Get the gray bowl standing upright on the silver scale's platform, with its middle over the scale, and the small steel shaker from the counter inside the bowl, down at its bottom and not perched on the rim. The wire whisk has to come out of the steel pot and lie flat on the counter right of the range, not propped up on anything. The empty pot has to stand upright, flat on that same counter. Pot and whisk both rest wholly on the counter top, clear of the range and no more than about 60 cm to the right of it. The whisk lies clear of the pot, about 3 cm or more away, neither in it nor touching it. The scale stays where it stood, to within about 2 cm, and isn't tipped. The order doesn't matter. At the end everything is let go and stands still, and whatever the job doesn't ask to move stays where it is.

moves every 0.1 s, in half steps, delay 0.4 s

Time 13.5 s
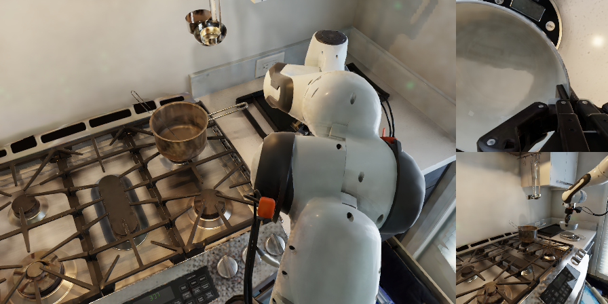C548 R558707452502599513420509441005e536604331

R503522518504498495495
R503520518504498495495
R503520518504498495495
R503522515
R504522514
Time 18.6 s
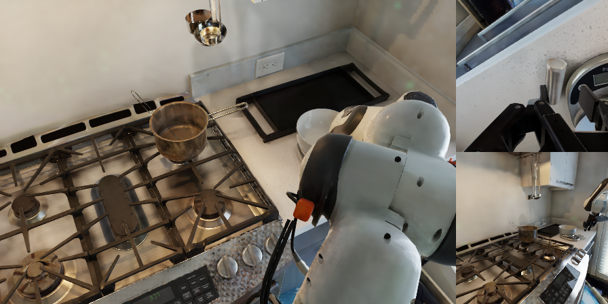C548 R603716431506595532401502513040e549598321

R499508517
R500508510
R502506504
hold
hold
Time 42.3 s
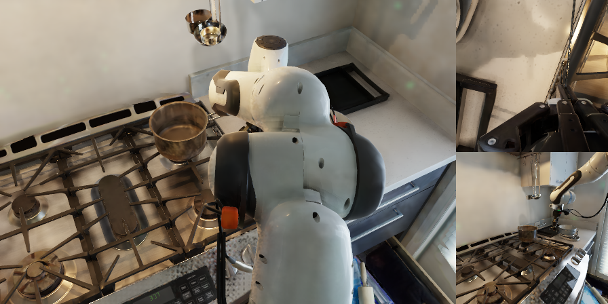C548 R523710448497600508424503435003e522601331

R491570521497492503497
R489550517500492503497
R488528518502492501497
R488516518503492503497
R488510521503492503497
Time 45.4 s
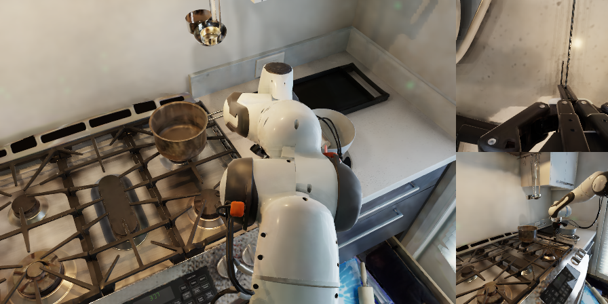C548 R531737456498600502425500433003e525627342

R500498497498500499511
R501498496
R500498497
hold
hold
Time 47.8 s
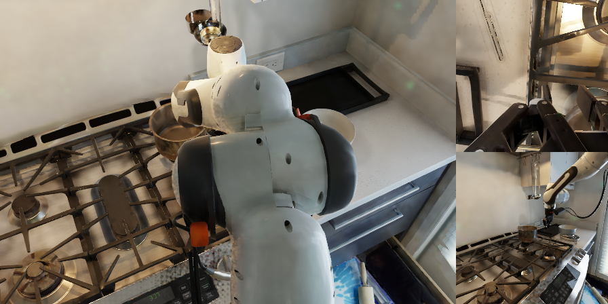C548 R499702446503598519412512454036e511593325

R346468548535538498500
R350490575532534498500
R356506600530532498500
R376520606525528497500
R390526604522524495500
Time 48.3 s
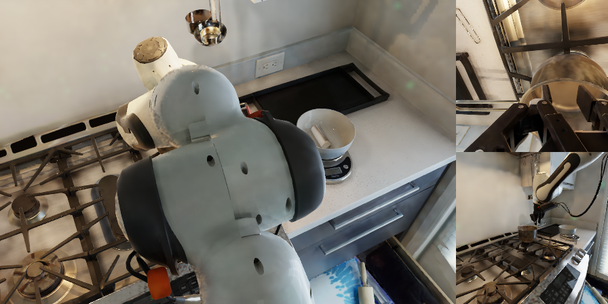C548 R473689441513593534405521479036e498586314

R413524592519520495504
R430518577517516495500
R452512559514510496500
R471508546511506496500
R481506536508504496500
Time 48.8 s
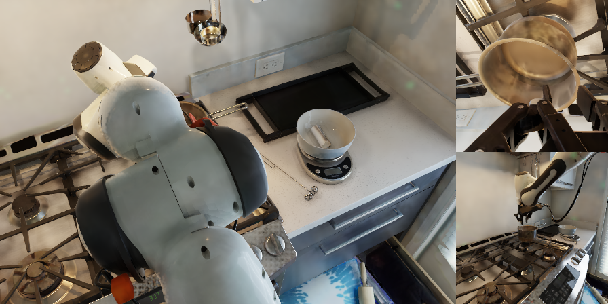C548 R450688450520588544403523499036e485595318

R486504527505502497500
R487506523505502497500
R484506520
R485508519
R486504514
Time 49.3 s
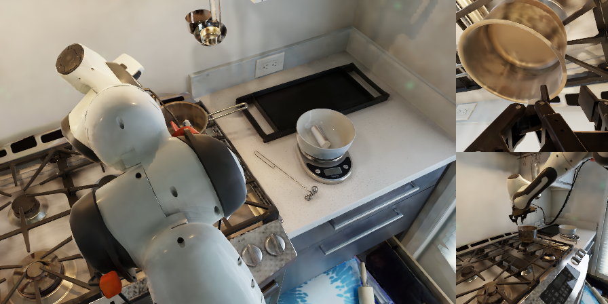C548 R445689456523585546403524504040e480603322

R492500509
R496494505
R500494500
R503494497
R503498497
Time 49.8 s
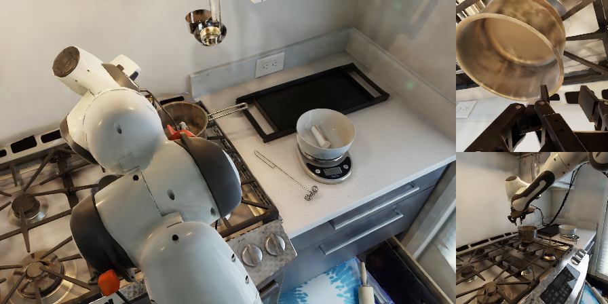C548 R443691459525584548403525505040e479606323

R504500495
R504500495
R504500495
R504500495
R502500494
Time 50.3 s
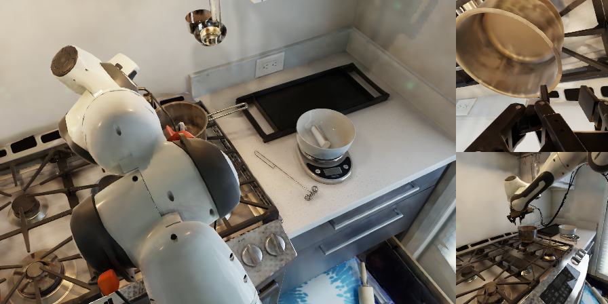C548 R443690460525584548403525506040e479607324

R502500494
R502500494
R501518508
R501536521
R505558535
R508576550
R508580557
R502578561
R497564554502496507500
R492552545504496508500
R487532536504494508500
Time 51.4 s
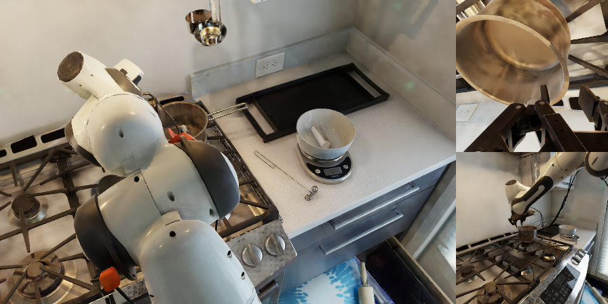C548 R446697461527584547404527507040e479610326

R483518527502494507500
R480510522502494507460
R479506519501496508460
R481508518501496508463
R483508517501496506473
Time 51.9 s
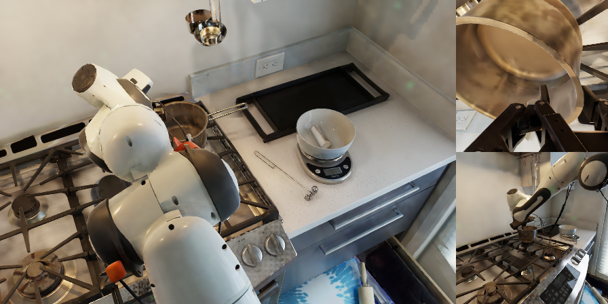C548 R449706466528584547404528507040e479619330

R491508518502496504484
R493506515500496503488
R494506508500496503489
R493506502499498502489
R494506498
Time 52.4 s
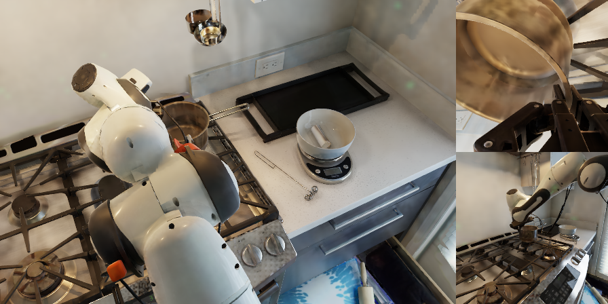C548 R447706467526584548404526507011e479621331

R495506496
R497506495
R498506496
R502486488
R504468483
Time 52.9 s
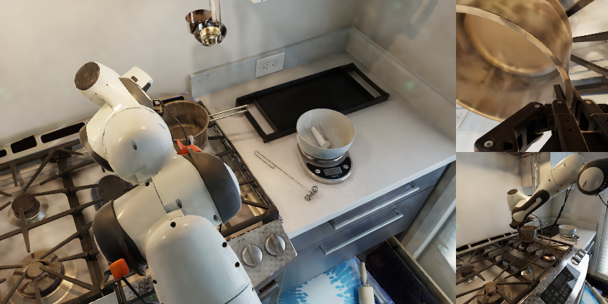C548 R447706469525584548403525506011e480622332

R511436480
R518406481
R537394483
R557390484
R565404483
R565416483
R549434480
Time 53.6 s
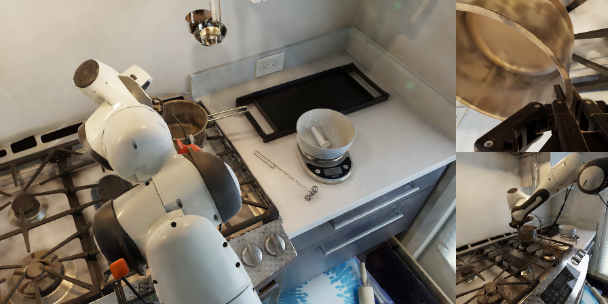C548 R446704470523584549403524505011e480621332

R533444478
R522450479
R516452480
R517450483
R518448484
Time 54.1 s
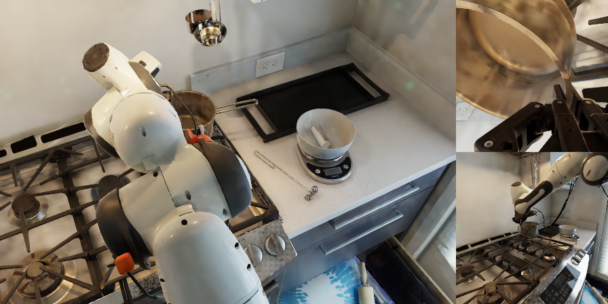C548 R453696471523585548403523506011e483615331

R520448485
R518456487
R514466488
R511478493
R504492498
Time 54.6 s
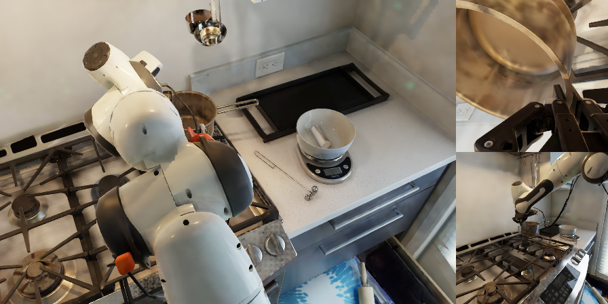C548 R453695469523585548403523505011e483613330

hold
R498506506
R499506507
R498502509
R498502509
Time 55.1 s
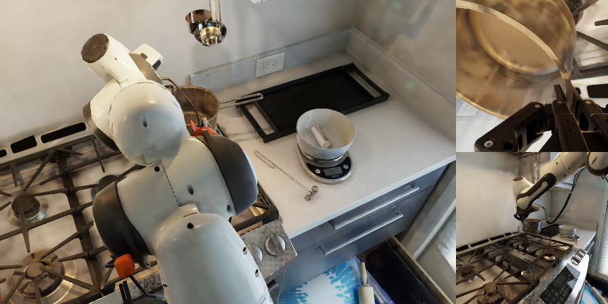C548 R455689467524585547403525505011e484608328

R497502510
R495502509
R495502509
R495502509
R495500509
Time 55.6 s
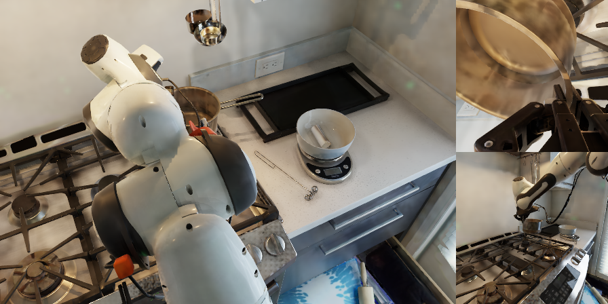C548 R456690467525585547403525505011e484608328

R497500507
R498500506
hold
hold
hold
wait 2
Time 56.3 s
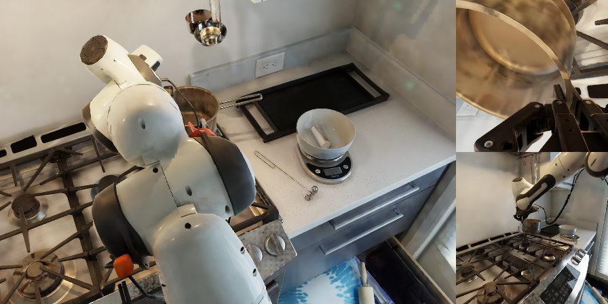C548 R455690468525584548403525506011e484609328

R525496492500494500490
R549492483500490500490
R593484470500480500490
R633478453497472500490
R662468436496466499490
R673462419493462499490
R669460408493460499490
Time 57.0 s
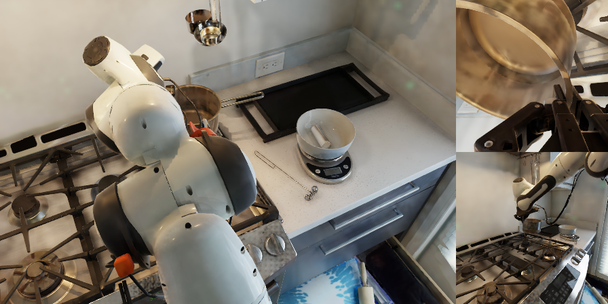C548 R458690469524583550403525505011e485608328

R657462401494458501490
R649466404496456502490
R644470410495456503490
R644472420497456503490
R644470433500456503490
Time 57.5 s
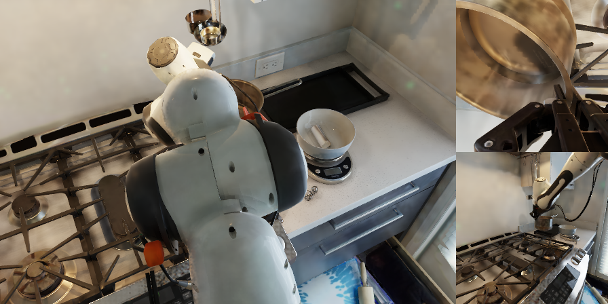C548 R489686467519583553405528489011e500595324

R645470445502456501490
R646470453504456501490
R647472461506456499490
R646472469506458499490
R644478477506458499490
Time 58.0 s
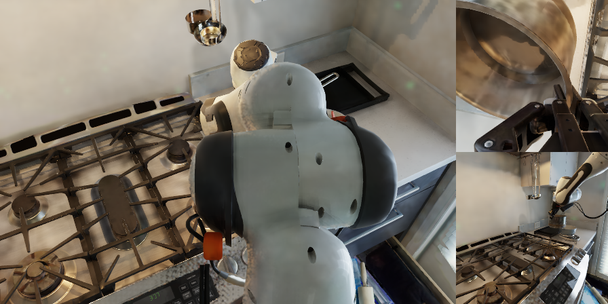C548 R522684457506585553410527467011e520585317

R641484488506458499490
R641486503507458501490
R642486514507458503490
R645486521509458505490
R647484528511458506490
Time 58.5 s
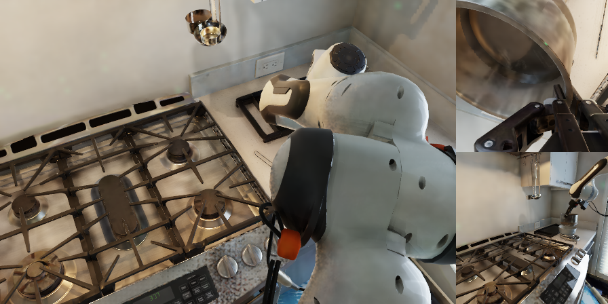C548 R555682450495585552420528447011e540585311

R647482531511458506490
R649480535513460506490
R644496541513460506490
R639514548513462506490
R595514548513472506490
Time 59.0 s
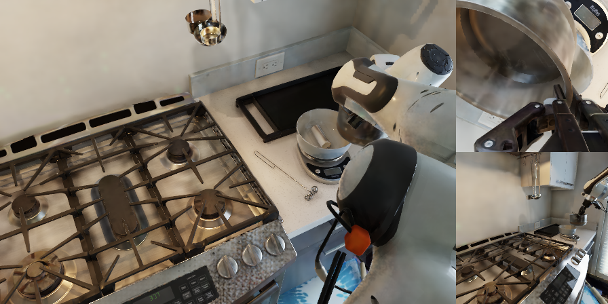C548 R587684446485587547435527429011e558594309

R564556554515482504490
R538588559515486504490
R507604552513490503490
R490610544512492504490
R485586534513494503490
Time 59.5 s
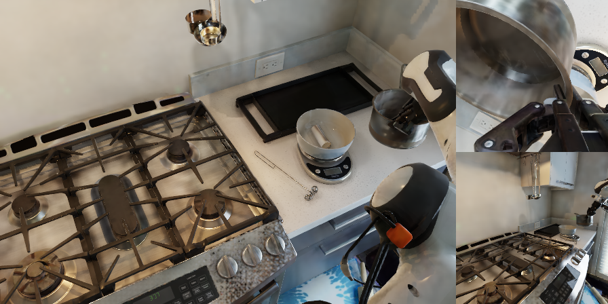C548 R614690445475587542449526418011e571613314

R489558530514496501490
R491526527514498498490
R491506524514498498490
R487498520510498500490
R483496517509498502490
